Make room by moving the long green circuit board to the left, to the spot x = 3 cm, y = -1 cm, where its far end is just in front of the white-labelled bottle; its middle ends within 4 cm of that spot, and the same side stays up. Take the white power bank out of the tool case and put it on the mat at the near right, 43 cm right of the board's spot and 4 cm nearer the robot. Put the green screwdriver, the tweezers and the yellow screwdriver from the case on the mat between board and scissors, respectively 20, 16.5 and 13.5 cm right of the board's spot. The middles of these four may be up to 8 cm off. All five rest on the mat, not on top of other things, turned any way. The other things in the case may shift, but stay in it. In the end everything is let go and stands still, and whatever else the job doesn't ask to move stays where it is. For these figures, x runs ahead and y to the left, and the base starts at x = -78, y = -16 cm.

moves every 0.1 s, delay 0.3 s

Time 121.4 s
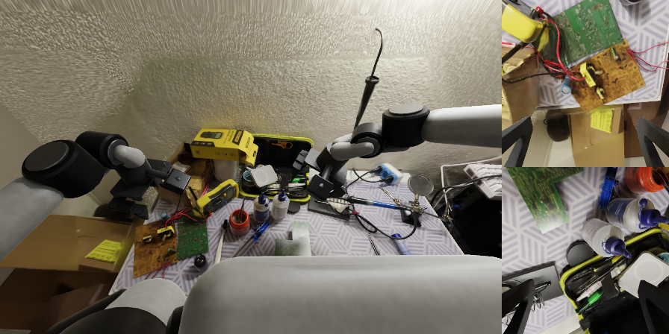C546 R539604335471596503417473549089e611517277 L442600319499600501482501402090e414560232

R494498527496506508500
R496498537497509508500
R496499522497505505500
R492503518496505506500e496518511
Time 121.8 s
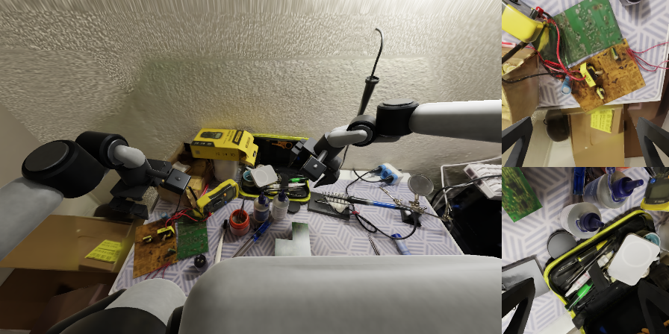C546 R538604344464593502423469556089e610521282 L442600319499600501482501402090e414560232

R491505526496507509500e494524514
R492507529496509509500
R489517521495508508500
R483521516496507508500
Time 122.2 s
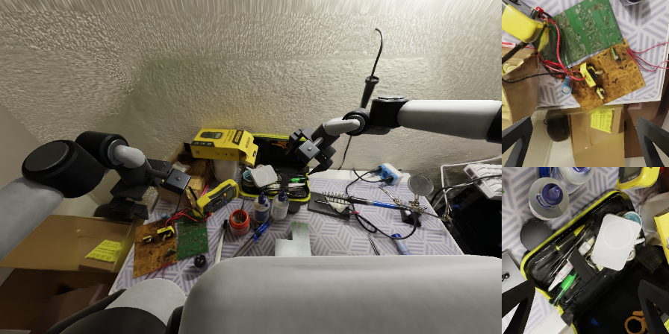C546 R537603356456590504433464565089e608527287 L442600319499600501482501402090e414560232

R481522514497506508500
R486517511497505506500
R488513508498503504500
R489509504
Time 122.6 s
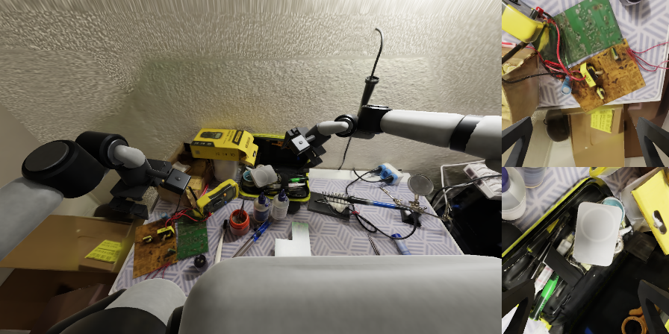C546 R534609367447584506445461574089e604537293 L442600319499600501482501402090e414560232

R490508502
R493507502500501501500
R495505502
R496505501
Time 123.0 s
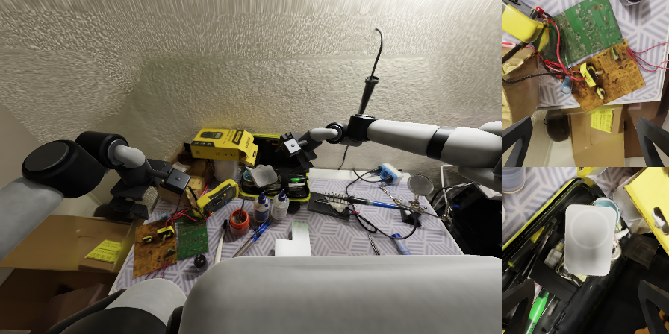C546 R528616370442581506451460577089e600543296 L442600319499600501482501402090e414560232

R495504502
R495505502500501501500
R496503502
R498501501
